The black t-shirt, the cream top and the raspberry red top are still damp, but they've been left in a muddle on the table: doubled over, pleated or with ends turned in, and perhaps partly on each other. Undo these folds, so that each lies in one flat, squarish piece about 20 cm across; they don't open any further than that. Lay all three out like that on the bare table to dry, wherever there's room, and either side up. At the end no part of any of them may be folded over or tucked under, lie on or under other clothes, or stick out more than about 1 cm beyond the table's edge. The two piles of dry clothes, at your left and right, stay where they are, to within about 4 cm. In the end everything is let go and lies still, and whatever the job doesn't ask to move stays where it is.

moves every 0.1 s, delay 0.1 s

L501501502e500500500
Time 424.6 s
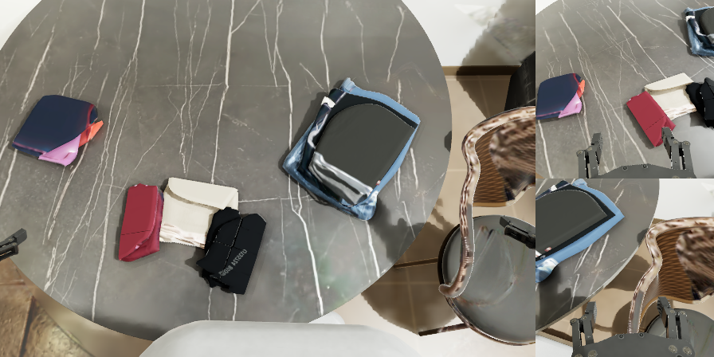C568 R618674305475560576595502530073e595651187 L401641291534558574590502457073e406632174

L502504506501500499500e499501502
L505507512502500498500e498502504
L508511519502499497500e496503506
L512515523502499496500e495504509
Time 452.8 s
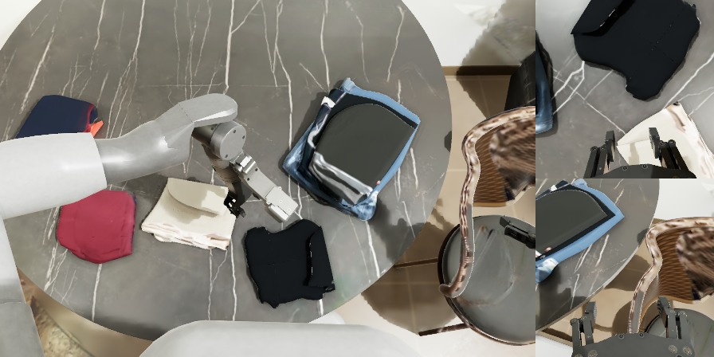C568 R618674305475560576595502530073e595651187 L486696316519597485444498417043e413602285

L431529511490471498500e467517473
L469513503496488499500e486507488
L494502500
hold
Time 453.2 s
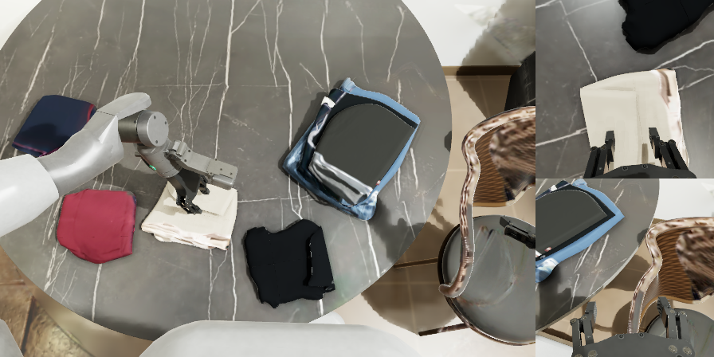C568 R618674305475560576595502530073e595651187 L463705320527594482475489404043e400609275

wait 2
L500501499
L499503499
L499504499
L499504500
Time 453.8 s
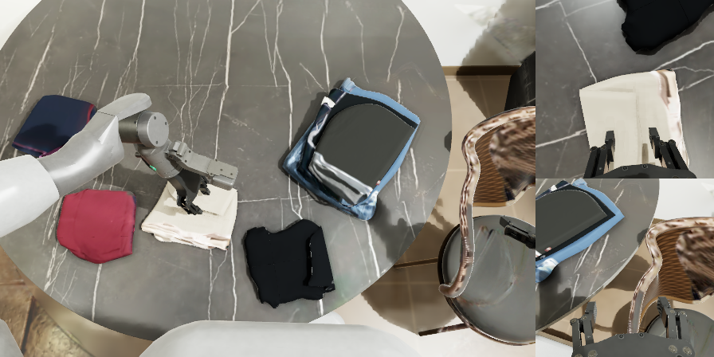C568 R618674305475560576595502530073e595651187 L464706319528594481474489404043e400609275

L499503501
L500503501e503494504
L500503500e503493504
L499503501
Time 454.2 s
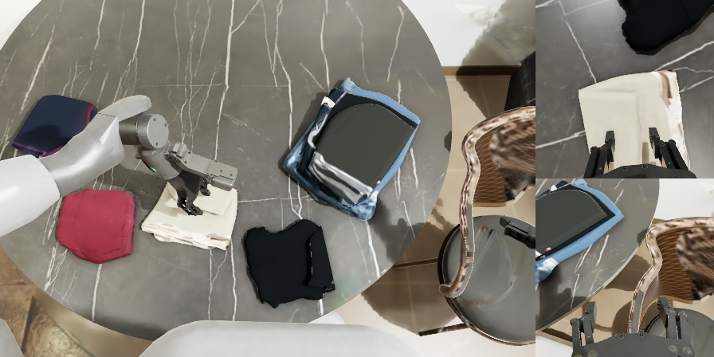C568 R618674305475560576595502530073e595651187 L463707319528594481475488404043e401609276

L500503500
L501503500
L500503499
L500504500
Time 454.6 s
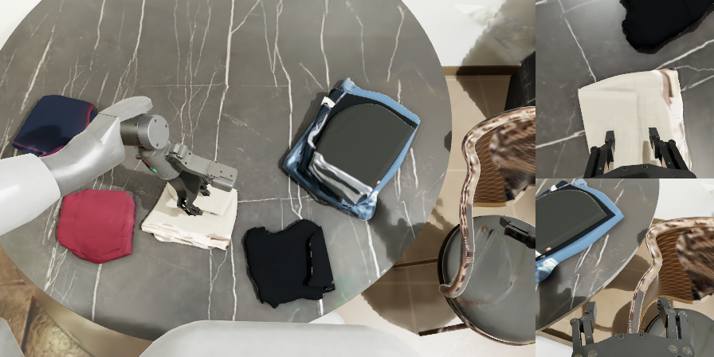C568 R618674305475560576595502530073e595651187 L463708319528594482475489404043e401608276

L500504500
L500504500e503496503
L500503500e503495504
L499503501
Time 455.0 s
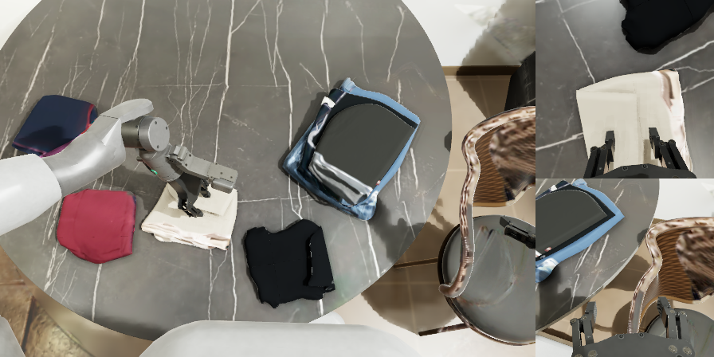C568 R618674305475560576595502530073e595651187 L463709319528594481475488404043e402608277

L500503500
L501503500
L501504499
L500504500
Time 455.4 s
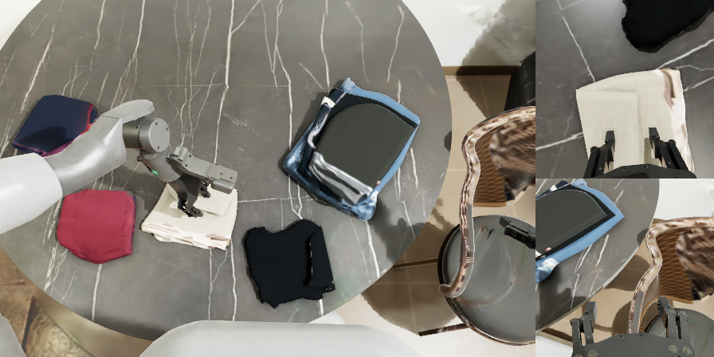C568 R618674305475560576595502530073e595651187 L463710319528594482475489404043e402607277

L500504499
L500504500
L500504499
L500500500
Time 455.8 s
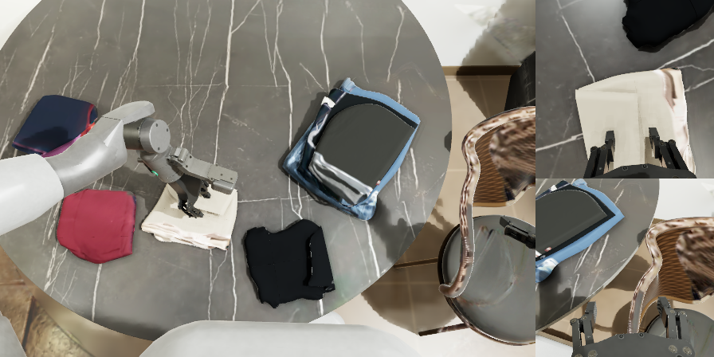C568 R618674305475560576595502530073e595651187 L463711319528594482475489404043e402608277

L500500500
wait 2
L500503499500500500481
L500505499500500500481
L500505499500500500464
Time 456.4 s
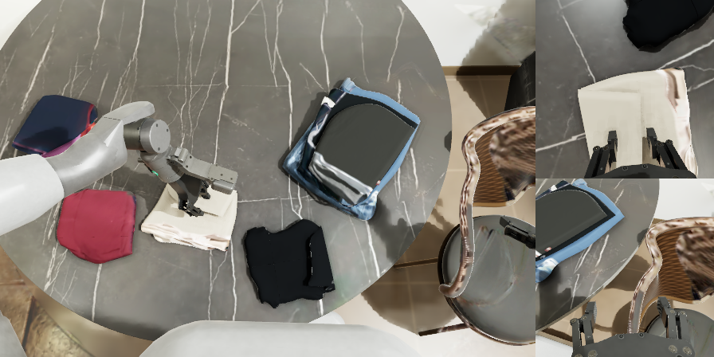C568 R618674305475560576595502530073e595651187 L463711319528594482475489404032e402608277

L500503499500500500473
L499502500500500500485
L499501500500500500491
L499501500500500500492
